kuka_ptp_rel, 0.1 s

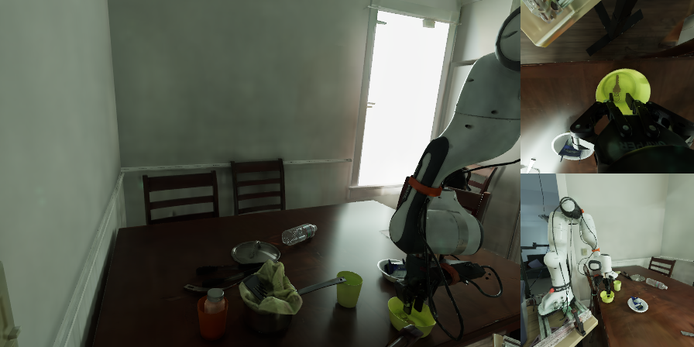R joints -23 9 -10 -164 22 174 -21, 272 -223 52, 1 -2 -100, 55 84 -1, 31. Camera 195 587 575, 59 -77 -23, -79 -62 4

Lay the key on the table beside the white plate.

PTP_REL {A1 -0.80, A2 0.63, A3 1.10, A4 0.26, A5 1.23, A6 0.43, A7 -0.92}
GRIP(31.9)
